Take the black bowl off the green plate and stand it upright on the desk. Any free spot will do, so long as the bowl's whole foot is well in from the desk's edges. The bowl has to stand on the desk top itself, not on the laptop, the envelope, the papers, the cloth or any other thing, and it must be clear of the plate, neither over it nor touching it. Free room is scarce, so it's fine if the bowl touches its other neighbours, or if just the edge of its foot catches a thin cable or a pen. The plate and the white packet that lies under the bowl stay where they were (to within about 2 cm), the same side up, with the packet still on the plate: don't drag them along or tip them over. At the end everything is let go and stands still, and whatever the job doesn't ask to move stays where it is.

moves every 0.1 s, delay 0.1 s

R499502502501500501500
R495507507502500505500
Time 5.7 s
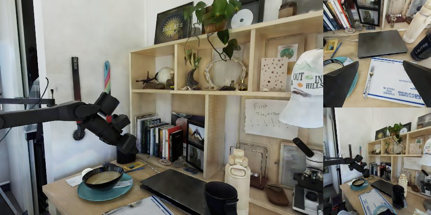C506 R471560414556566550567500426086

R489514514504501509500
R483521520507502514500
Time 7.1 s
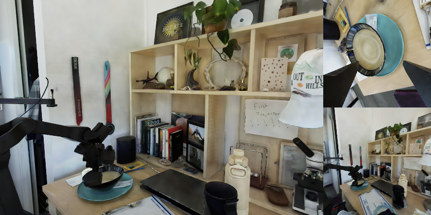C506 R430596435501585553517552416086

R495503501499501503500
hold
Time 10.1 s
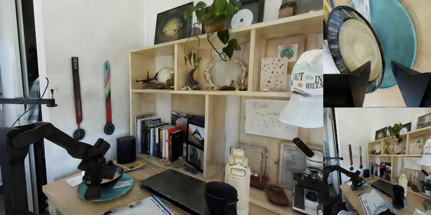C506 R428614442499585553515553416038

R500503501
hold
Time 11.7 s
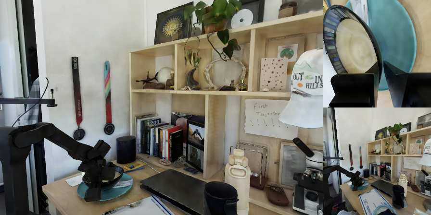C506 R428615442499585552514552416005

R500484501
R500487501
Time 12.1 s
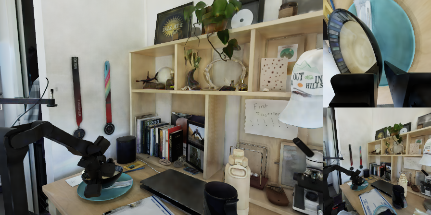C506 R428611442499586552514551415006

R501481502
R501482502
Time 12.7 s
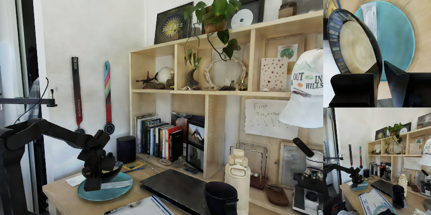C506 R428605442499585552514552415006

R500497502
R501498502
R500498501
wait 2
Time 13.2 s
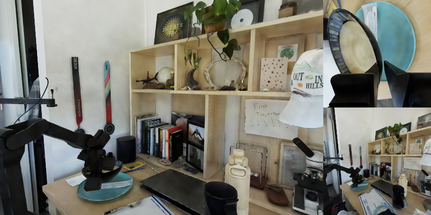C506 R428604442499585552514552416006

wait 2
R502499502
R508497509500503500495
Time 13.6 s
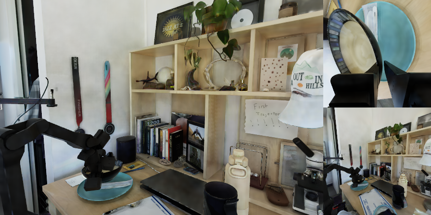C506 R428604442499585553514552416006

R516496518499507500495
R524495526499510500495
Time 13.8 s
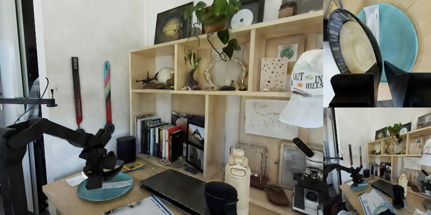C506 R430604445500585552512552416006

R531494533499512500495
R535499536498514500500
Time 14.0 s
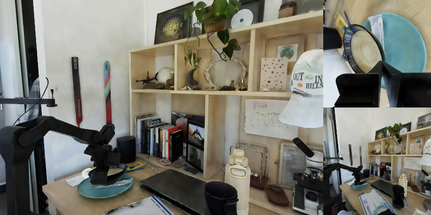C506 R435601451504584554506553416000

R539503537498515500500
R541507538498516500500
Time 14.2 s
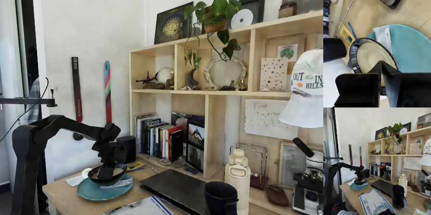C506 R442601459510585552498553415000

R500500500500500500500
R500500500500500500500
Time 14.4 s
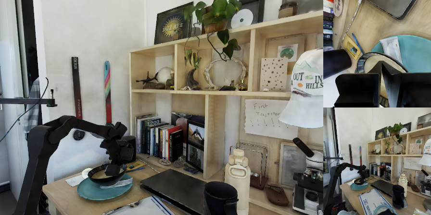C506 R449600465514584552491553416000

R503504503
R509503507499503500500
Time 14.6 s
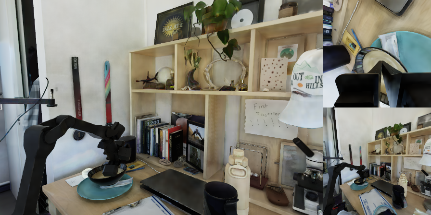C506 R447600465513584552493553416000

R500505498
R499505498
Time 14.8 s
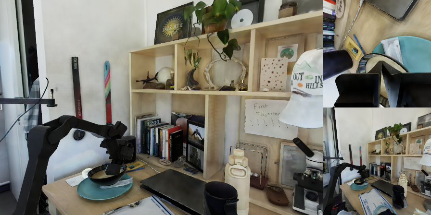C506 R449600466514584552491553416000

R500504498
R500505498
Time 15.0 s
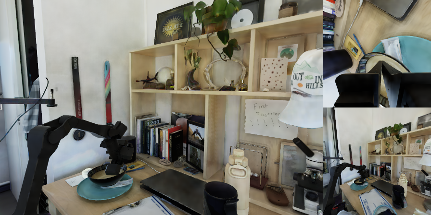C506 R449600465514584552492553416000

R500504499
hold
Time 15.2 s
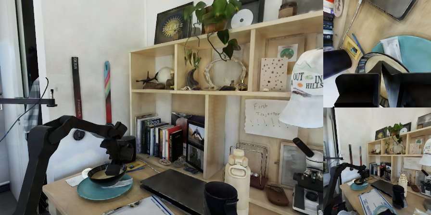C506 R449601465514585551491552415000

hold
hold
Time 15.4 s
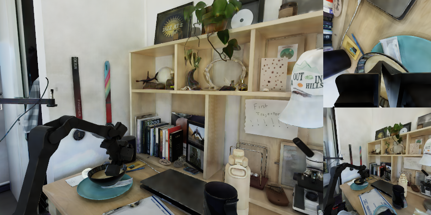C506 R449601465514585551491552415000

hold
R493498495
R476493483499497501500
R457489469498493502500
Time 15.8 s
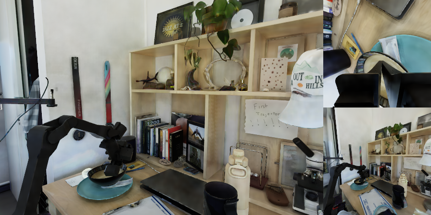C506 R447601464513585551492552415000

R449489460497491502500
R453493459497491502500
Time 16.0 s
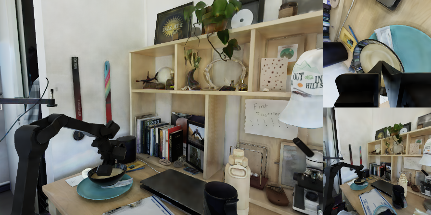C506 R438598457510586550496550414000

R469497470497494502500
R487499487
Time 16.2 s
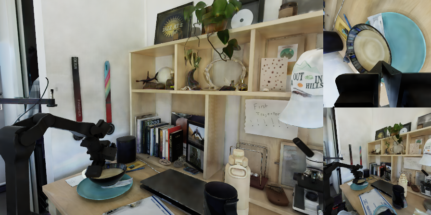C506 R429596449506587549500549413000

R497500497
hold
